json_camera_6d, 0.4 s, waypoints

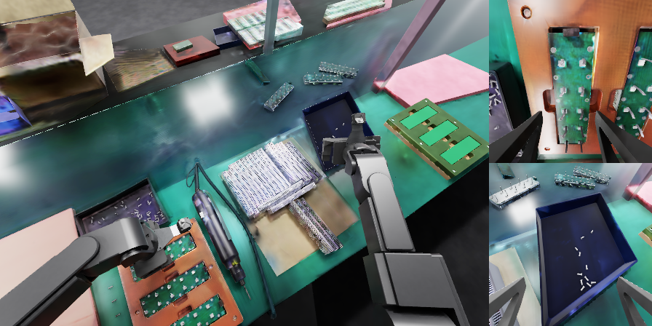R 297 -64 651, 10 -42 90, 99 -4 -13, 99. L -214 226 546, 0 50 87, 51 74 -43, 56. Base. Camera 660, 1 -50 -87
{"right": {"position": [0.297, -0.064, 0.651], "rotation": [-0.090, -0.906, -0.414, 0.990, -0.037, -0.133], "gripper": 0.099}, "left": {"position": [-0.214, 0.226, 0.546], "rotation": [0.860, -0.444, 0.252, 0.510, 0.745, -0.430], "gripper": 0.056}, "base": [0.000, 0.000, 0.000]}

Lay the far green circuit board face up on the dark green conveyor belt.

{"right": {"position": [0.297, -0.064, 0.651], "rotation": [-0.090, -0.906, -0.414, 0.990, -0.037, -0.133], "gripper": 0.099}, "left": {"position": [-0.213, 0.227, 0.546], "rotation": [0.861, -0.443, 0.252, 0.509, 0.746, -0.429], "gripper": 0.056}, "base": [0.000, 0.001, 0.000]}
